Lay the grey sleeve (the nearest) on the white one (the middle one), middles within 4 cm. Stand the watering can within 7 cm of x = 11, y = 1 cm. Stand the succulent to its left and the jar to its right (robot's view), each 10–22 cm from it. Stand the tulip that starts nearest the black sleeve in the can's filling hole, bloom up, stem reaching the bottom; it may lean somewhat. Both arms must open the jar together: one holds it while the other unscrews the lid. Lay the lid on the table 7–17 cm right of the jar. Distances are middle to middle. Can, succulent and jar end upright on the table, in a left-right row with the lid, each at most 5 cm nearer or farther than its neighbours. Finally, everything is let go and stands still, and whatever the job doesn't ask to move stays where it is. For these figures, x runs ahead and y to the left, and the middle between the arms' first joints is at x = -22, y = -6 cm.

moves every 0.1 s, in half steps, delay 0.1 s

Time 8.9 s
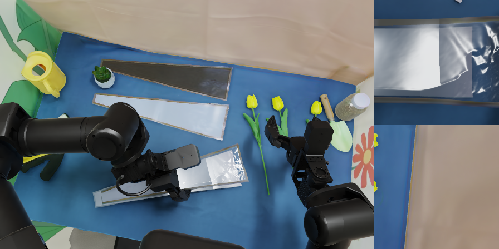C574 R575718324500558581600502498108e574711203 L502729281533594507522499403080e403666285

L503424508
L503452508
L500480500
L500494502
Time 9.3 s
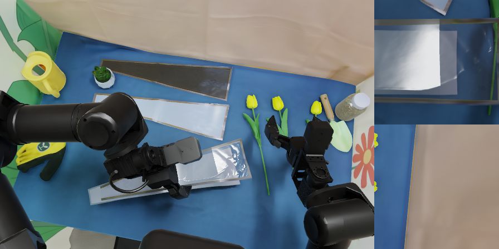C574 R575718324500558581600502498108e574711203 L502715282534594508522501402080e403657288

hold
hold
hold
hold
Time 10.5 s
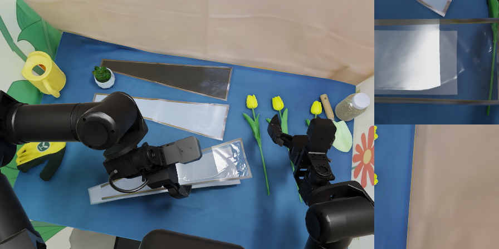C574 R581718324506561579600502492108e574711208 L502715283534594508522500402080e403657288

R553490519494522501500 L498494531
R561494516494524499490e526488541 L496492543500506498490
R561496516494524497490e512490541 L494492561500510500490e503488504
R557498518496524499491 L494490575502508500490e505488505
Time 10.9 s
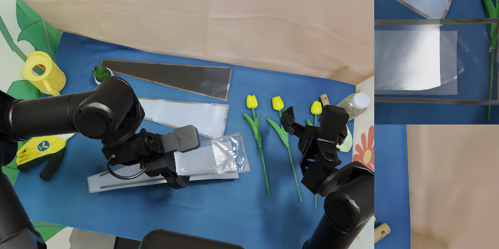C574 R592717327520565573597499475103e574710217 L501714292535594506517500401080e404657289

R547500516498524498490 L490490576502512500490
R538502513498524498494 L490492572500514500490
R534502513500524498500e504496516 L493492568500512498490e490478499
R522500511500516498500e523494503 L492494545500510500490e484462498
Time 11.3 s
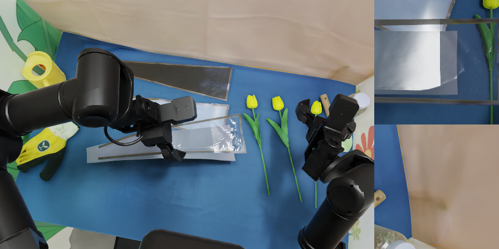C574 R601717330534565568590498457094e573709222 L499713307536593503508500400080e405655289

R523508507500514498500 L487498550500514502490
R528506510502520498500 L484502563500518502490
R529508508499524496500 L479504569502516502490
R513506508500514498500e516496502 L484506547500510502490
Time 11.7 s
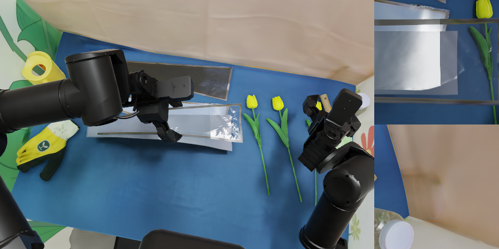C574 R607718331543565563584495447094e574709223 L498712317536593500498501400080e402648289

R513506508502516498500e525494494 L482512547500512502490
R529512504503524494500 L482518561500518500490
R521516505503524495500 L480522563498518502490
R519516505504524497500 L486544542498512502490
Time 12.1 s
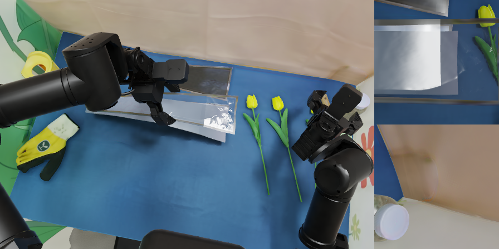C574 R612719332554562557575495434094e576708224 L495714328535593496486501401080e402645289

R519516507504528497500e500496512 L492562527500506500490
R515512508504524497500e508494511 L492564513
R513512508503520495500 L495564507
R515512504505522495500 L500570502
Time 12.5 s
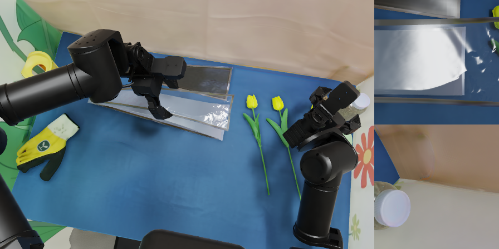C574 R616722333566559547561495421094e574708226 L493724334535593494481501402080e404648290

R511514505506522497500 L499578496
R505510505504514499500 L499550496e506534497
R503508506504512499500e508494511 L498542498e506532497
R506506503504514499500e512494511 L502540500
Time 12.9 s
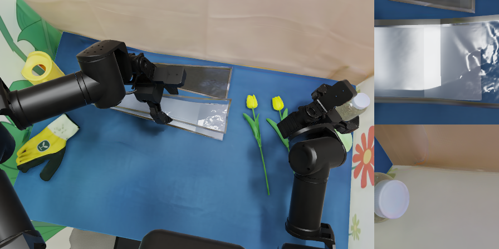C574 R619724334573556539548498412094e571708229 L493737334535594494481501402080e406655290

R509506505504512497500 L500544500
R507504505504510497500 L500538500
R502506502502508500500 L500532498
R500504502502506500500 L500524498
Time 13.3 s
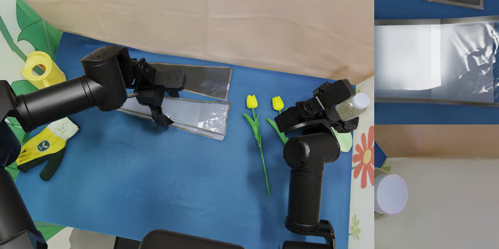C574 R621726334577554535542499409094e572707230 L493744334535593494481501402080e407658290

R502502502502506500500 L500520500
Re513494506 L500518500
R500500502500504500500e517494506 L500516500
R505500503502504498500 L500514500
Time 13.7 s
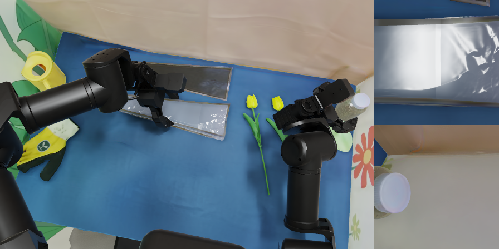C574 R621726334578554532539500408094e572707231 L493747334535593494481501402080e407660290

R501500504 L502514500
R502502502500502498500 L500514500
L500512500
L500508500500502502515
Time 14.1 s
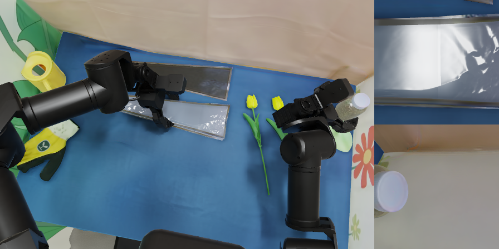C574 R622726334579553531537500407094e573706232 L493749334535593494481501402080e408661290

L502506500500502500515
L502502500500500500511
L498502500500498500505
hold
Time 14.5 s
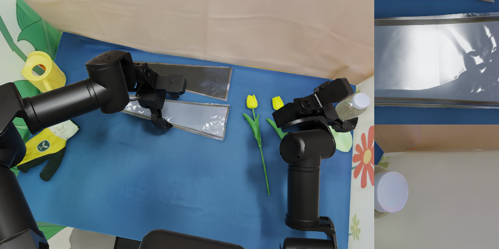C574 R622726334579553531537500407093e573706232 L493750334535594494480501402093e408661290

hold
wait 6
R504506501500506500500 L500486500
R510510503500510500500 L500472498
R523524505500516502494 L505452491499500492500
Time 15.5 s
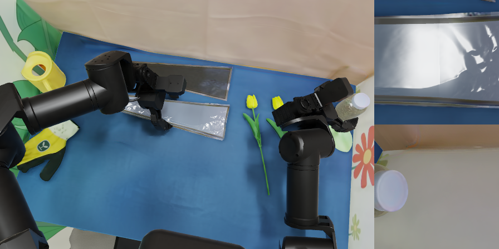C574 R623727335580553528533500406093e572705235 L493748333535594494481500402093e406660289

R535532503500522500494 L507442481496500486500
R539538505500526500491 L507452465491500475500
R537538507500526502494 L512464452487500467500
R527528506500518502495e508474541 L504476443487498465500
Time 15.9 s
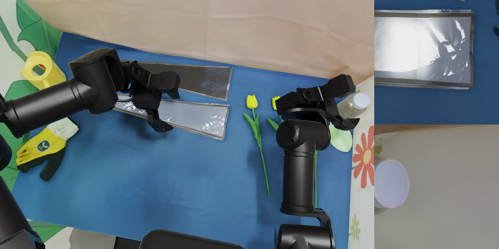C574 R629734335584552516518500402087e570703241 L494739328547587489481498402093e400659285

R519516505500512500500e514480526 L505474437489500463500
R512504502500504498468 L501470435493502465500
R504500501500500500469 L499468436496504468500
R502500500500500500475 L500478454495502478500e470514462
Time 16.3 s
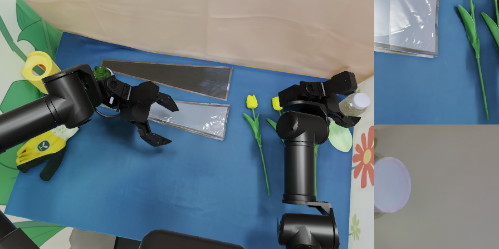C574 R632736336584553510511501401065e570699246 L495731314570569483480497402093e388661274

R502502498498500500488 L496476456497504480500e472510461
R502502498498500500488 L494464444500508474500
R502502498500500500488 L492472455501506480500
R502502498e516498498 L494484469500504488500
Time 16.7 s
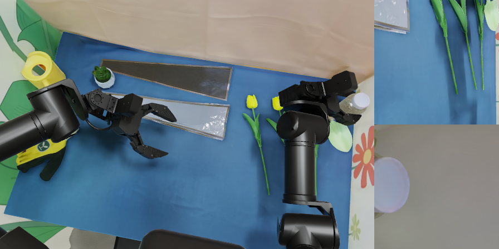C574 R632736336584553510511501401065e571699246 L494726306578559481477499403093e383662268

Re518496500 L496482474501504490500
L498490484501502494500
L499498494
R498490500
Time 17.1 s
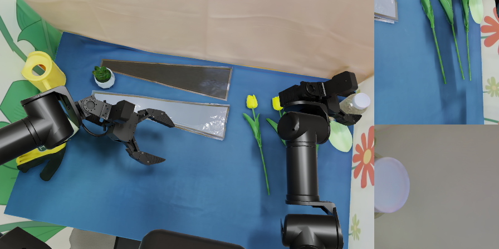C574 R632736336585552510511501401065e573699246 L494723302581554480475501403093e381661265

R498476500
R496460503500496500490
R497452505502494500490
R498458502
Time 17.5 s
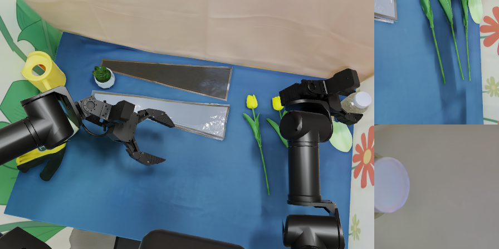C574 R631731336584553511513499401065e574699245 L494723302581554480475502403093e381661265

R498468502502496500490
R498474502
R498480500
R498482502502498498490
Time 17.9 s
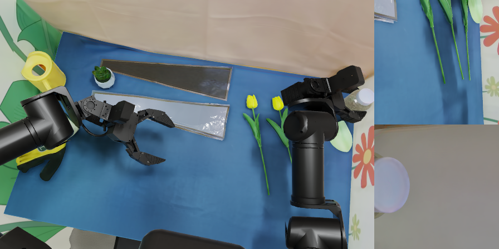C574 R631727336584553512515500401065e575699244 L494723302581554480475502403093e381661265

R498484502
R496484503502496500490
R494484503
R496482501502496498490
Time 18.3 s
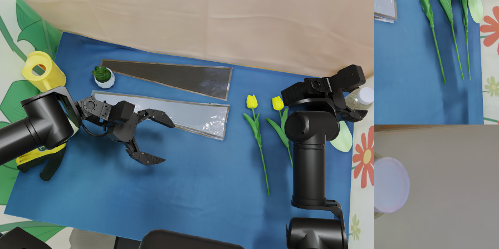C574 R630725336583553514517500401065e575699244 L494723302581554480475502403093e381661265

R498484500
R498490502e496502499
R498492502e494502501
R496494503
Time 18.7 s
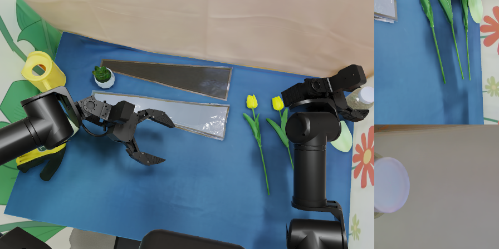C574 R630724335584553515518500402065e575700243 L494723302581554480475502403093e381661265

R498494502
R498494502
R498494502
R498496502
hold
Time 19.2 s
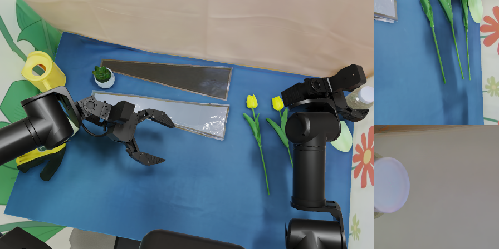C574 R630723336584553515518500402065e575700243 L494723302581554480475502403093e381661265

hold
hold
R488498498502494502490
R473498494502490502490
R451502484502482500490
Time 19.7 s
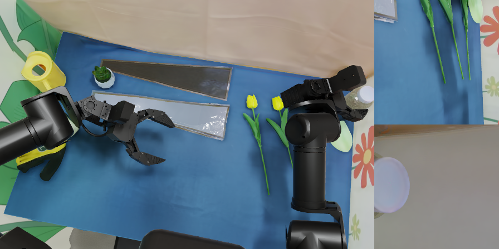C574 R628722336583553518520502402065e575701241 L494723302581554480475502403093e381661265

R436504478502476500490
R440504478502476500490
R440504478502476500490
R434504477504476499490e486524439
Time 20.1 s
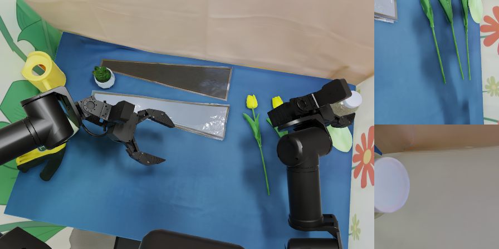C574 R615722332578552534537504407065e575706230 L494723302581554480475502403093e381661265

R428504476504474499490e483524438
R455506482500484502490
R457506484500484500490
R445502481502478498490
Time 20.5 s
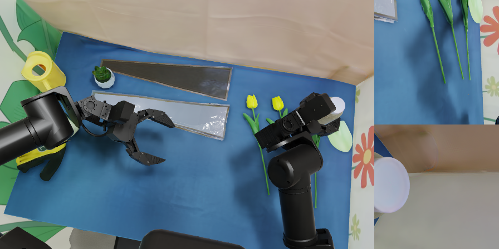C574 R605722328573551546550506413065e574709220 L494723302581554480475502403093e381661265

R428504476502474498490
R455504482500484500490
R455504482500484500490e491506463
R443502480502478498490e494506454
